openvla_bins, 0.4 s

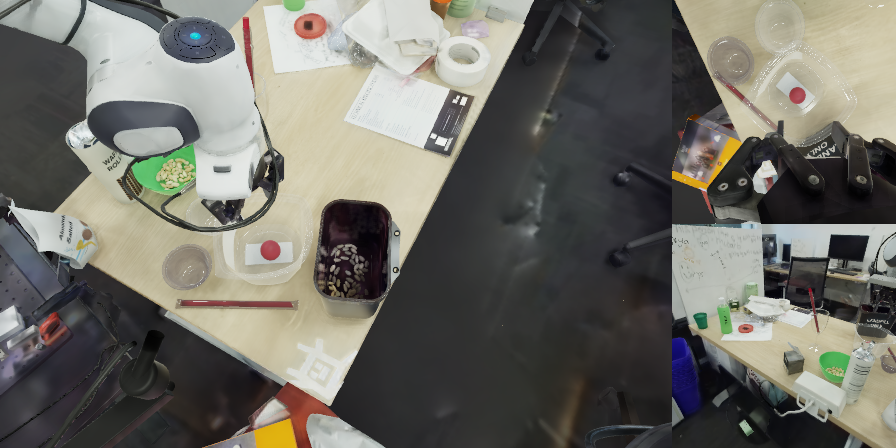R -139 -25 729, 0 46 89, 72 -62 32, 63. Camera 845, 1 -46 -89

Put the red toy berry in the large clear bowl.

done
